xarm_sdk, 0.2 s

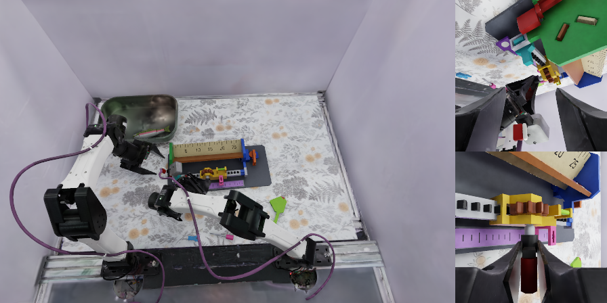R 273 36 81, 82 -39 -42, 4 -69 72, 19. L 323 212 152, 7 -39 -92, 89 -38 24, 61. Camera -81 -27 966, 48 -3 -88, -4 -100 1
right.set_servo_cartesian([272.9, 35.9, 81.1, 120.4, -33.5, 46.5])
right.set_gripper_position(176)
left.set_servo_cartesian([322.7, 211.8, 151.6, 165.6, 18.9, 62.3])
left.set_gripper_position(554)

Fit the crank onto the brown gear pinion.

right.set_servo_cartesian([274.1, 38.5, 80.5, 122.7, -34.7, 45.6])
right.set_gripper_position(0)
left.set_servo_cartesian([322.8, 211.8, 151.7, 165.5, 18.8, 62.3])
left.set_gripper_position(560)
